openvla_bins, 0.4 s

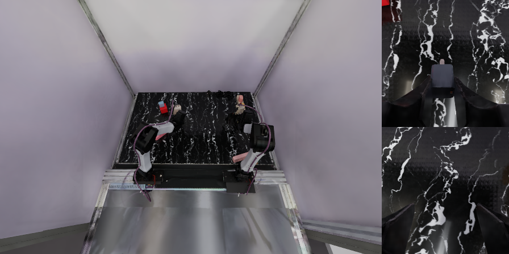R 331 -72 1095, -27 -47 84, 96 -19 20, 86. L -98 -58 1088, -8 -40 91, 99 -14 2, 27. Camera 964, -2 -50 -86

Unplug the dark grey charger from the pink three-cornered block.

166 123 132 130 145 149 254 137 130 138 139 129 146 0
